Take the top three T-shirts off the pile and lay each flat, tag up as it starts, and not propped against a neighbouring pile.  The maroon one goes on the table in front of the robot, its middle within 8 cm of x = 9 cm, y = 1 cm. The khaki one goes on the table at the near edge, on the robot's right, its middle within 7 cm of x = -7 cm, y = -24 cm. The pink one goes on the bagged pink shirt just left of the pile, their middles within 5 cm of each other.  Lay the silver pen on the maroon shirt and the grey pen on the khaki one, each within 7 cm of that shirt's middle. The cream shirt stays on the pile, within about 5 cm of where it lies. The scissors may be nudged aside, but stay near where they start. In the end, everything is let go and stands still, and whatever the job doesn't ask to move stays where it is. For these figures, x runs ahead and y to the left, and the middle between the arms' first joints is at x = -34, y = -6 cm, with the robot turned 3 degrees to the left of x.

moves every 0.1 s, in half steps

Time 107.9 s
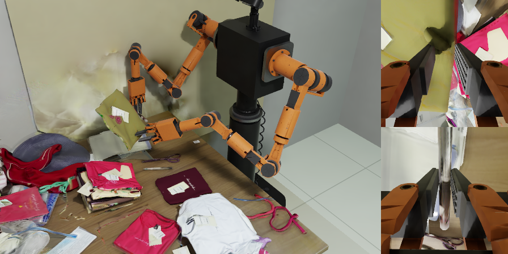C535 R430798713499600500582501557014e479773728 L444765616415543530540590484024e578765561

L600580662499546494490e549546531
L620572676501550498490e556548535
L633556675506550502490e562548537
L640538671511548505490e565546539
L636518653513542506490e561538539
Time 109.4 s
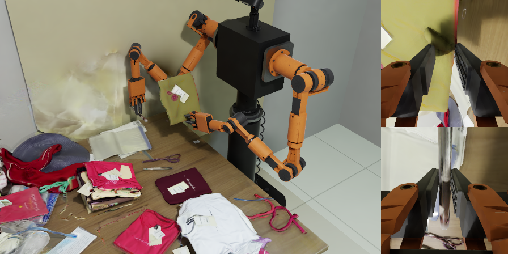C535 R430798713499600500582501557014e479773728 L494782677447535577520594471023e600781574

L554722421449500465490e527502492
L555680426458500469490e525502495
L528578463481500485490e511502498
L506514492
hold
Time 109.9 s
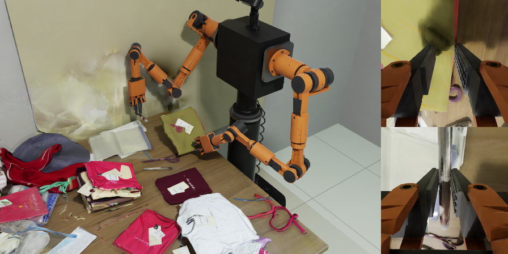C535 R430798713499600500582501557014e479773728 L504817664457565563538576447023e604781573

hold
hold
hold
L499510502486500493490
L499520502472502481490
L496518502469502479490e428510584
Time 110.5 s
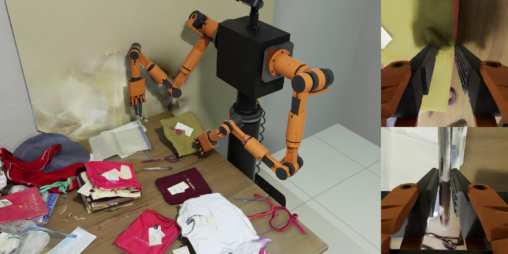C535 R430798713499600500582501557014e479773728 L504820663464576553544565437023e596781580

L493516503467500480490e436510604
L495518507469500479490
L498520503469500479490
L495516504467500480490e445488610
L497516508469500479490e447482609
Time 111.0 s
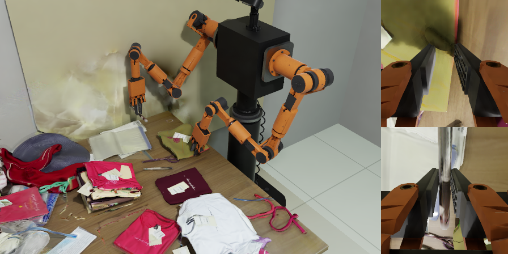C535 R430798713499600500582501557014e479773728 L503826664481594527553533422022e580781604

L498508506483500489521
L498498503497500498521
L500500500500500500519
L500500500500500500506
hold
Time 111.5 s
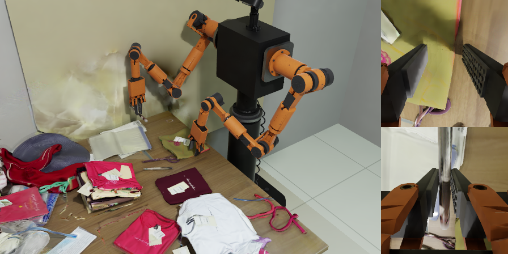C535 R430798713499600500582501557014e479773728 L503825665484596524554529421041e576779611

hold
hold
L501490498
L502478497
L502472497
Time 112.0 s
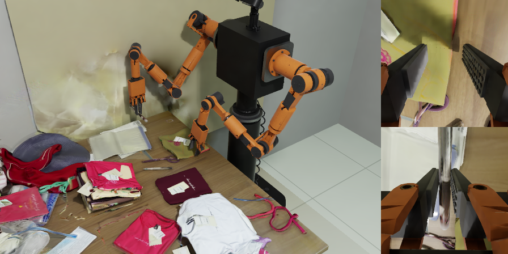C535 R430798713499600500582501557014e479773728 L503823664484596523554528421041e576779611

L502472497e501500527
L502470497e502500533
L504472498
L502474497
L501484498
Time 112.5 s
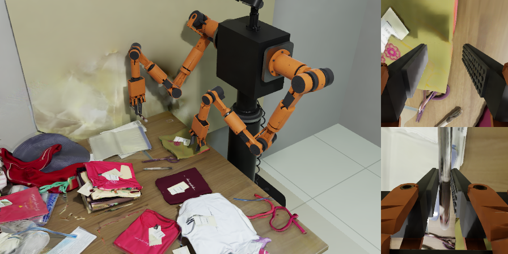C535 R430798713499600500582501557014e479773728 L504816663484596523554528421041e575778615

hold
hold
hold
L495502497500496500500e498498499
L479502488497488501500e492496497
L461504476497478501500e484492492
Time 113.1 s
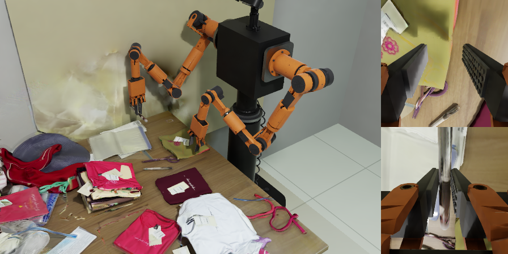C535 R430798713499600500582501557014e479773728 L501816661483596521560527424041e573777614

L443504463498468503500e480490486
L426504452497458505500e475486483
L416502443495452507500e469482481
L406498431496446509500e466478479
L399492424499442512500e464476478
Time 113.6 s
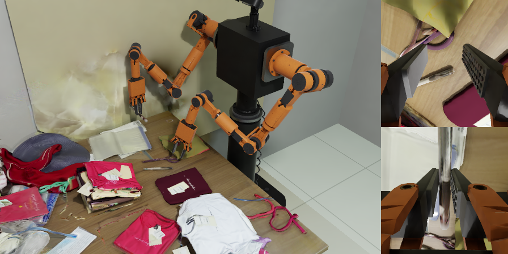C535 R430798713499600500582501557014e479773728 L480817646471595508585530457041e566773610

L398488419500442514500e464474478
L400484415499444516500e463472480
L402480414500444517500e463470480
L408474415502446518500e463470480
L415472418504452519500e467470480
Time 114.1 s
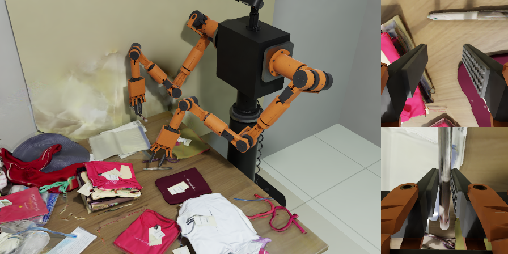C535 R430798713499600500582501557014e479773728 L455812624457590490590544506041e557766604

L425472425505458518500e472474484
L437474436503464517500e475476488
L450476449503472514500e479478488
L464482461503480509500e484484492
L480488477501488506500e491490496
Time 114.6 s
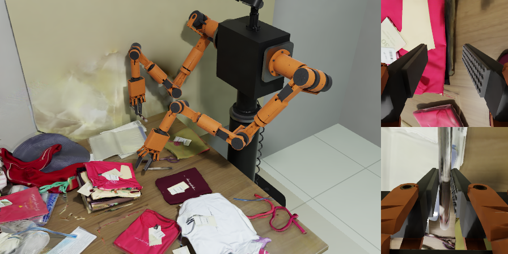C535 R430798713499600500582501557014e479773728 L442807611450585481579553531041e551761601

L493494493e496496499
hold
hold
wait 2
L493508495
L488516492
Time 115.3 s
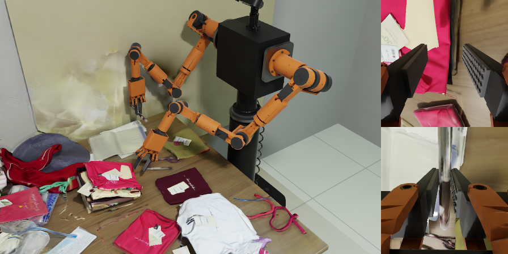C535 R430798713499600500582501557014e479773728 L440807609450584479578554532041e551760601

L487518494
L487518494e494492481
L486516493e493490478
L486514493
L488516492
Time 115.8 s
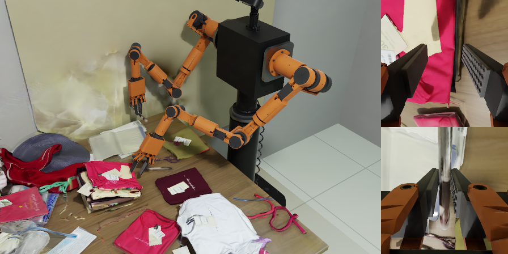C535 R430798713499600500582501557014e479773728 L436811608450584480578554532041e549758599

L491514496
L492514497
L492512497
L497506498502500501460
L498502499502500501460
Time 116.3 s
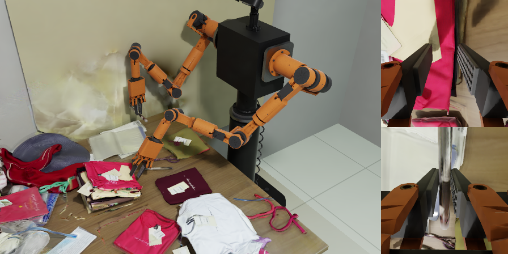C535 R430798713499600500582501557014e479773728 L435814607450584480577554533028e548757598

L500502500500500500471
L500500500498502499475
L500500500500502500476
L500500500500500500476
L500492500
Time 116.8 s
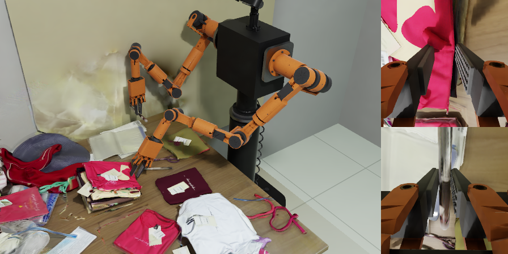C535 R430798713499600500582501557014e479773728 L435814607449584480577554532026e548757598

L500480500
L500476500
L500476500e493490486
L500476500e493490486
L500476500
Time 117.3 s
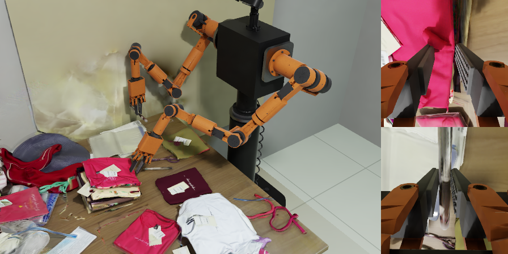C535 R430798713499600500582501557014e479773728 L435809608449584481578554532025e547755597

L500486500
L498496499
hold
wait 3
L511502462500490500490e505504489
L543502372502460497490e516510462
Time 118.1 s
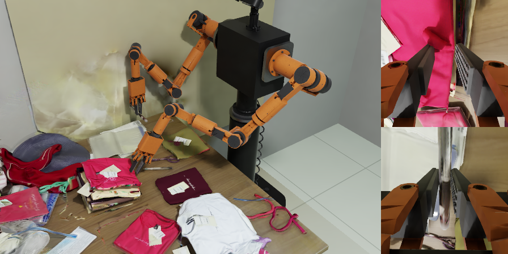C535 R430798713499600500582501557014e479773728 L437807601451584477575554539025e548756594

L585500275502428494490e527512436
L617492236499412497490e534512422
L620482270497420501490e534508429
L589482348497446501490e524504451
L537490438500478500490e509500480
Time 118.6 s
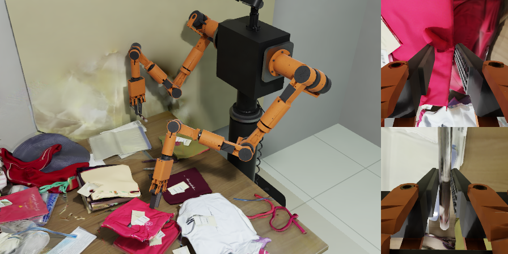C535 R430798713499600500582501557014e479773728 L462805548476585453539553575025e555758579

L507496490
hold
hold
hold
hold
